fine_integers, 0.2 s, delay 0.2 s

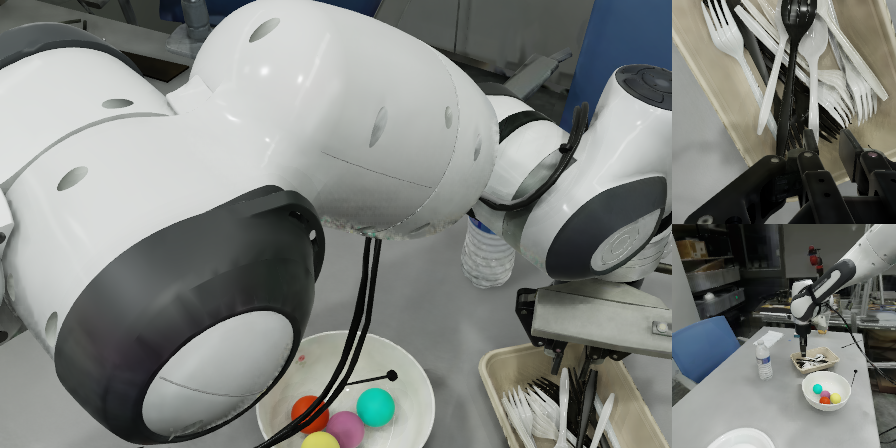R 684 -205 83, -2 1 -100, -43 90 2, 23. Camera 105 -353 835, 56 43 -71, 61 -79 0
68400,-20549,8301,6905,-30502,-221,2320

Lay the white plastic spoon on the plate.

69267,-20807,7537,7141,-30534,-53,2297
